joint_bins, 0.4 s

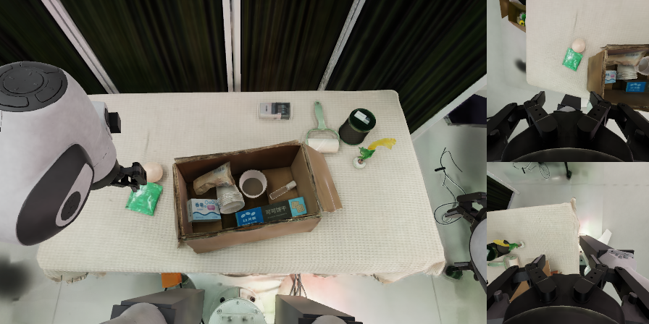R joints -14 -50 -18 -157 -14 108 25, 247 -419 301, -1 0 -100, -100 1 1, 85. L joints -3 -45 -3 -153 9 105 -65, 302 259 322, -4 18 -98, 21 -96 -19, 85. Camera 164 -14 863, 36 2 -93, 6 -100 0

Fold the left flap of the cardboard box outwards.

128 128 128 128 128 128 128 255 129 126 130 128 128 128 131 255
